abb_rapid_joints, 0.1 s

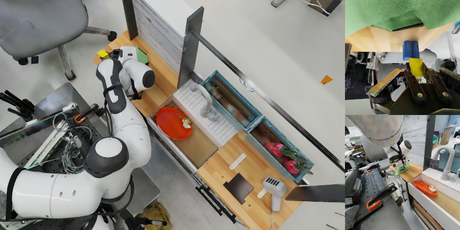R joints -40 96 56 -102 -28 152 -95, 509 348 173, -17 82 -55, -98 -20 1, 30. Camera 395 -288 1368, 15 19 -97, 78 -63 0
MoveAbsJ [-40.3,95.6,55.6,-102.1,-28.1,152.3,-95.3], vmax, fine, tool0;
g_MoveTo 29.6;

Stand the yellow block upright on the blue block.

MoveAbsJ [-39.5,95.0,55.5,-101.1,-27.6,152.7,-96.6], vmax, fine, tool0;
g_MoveTo 0.0;
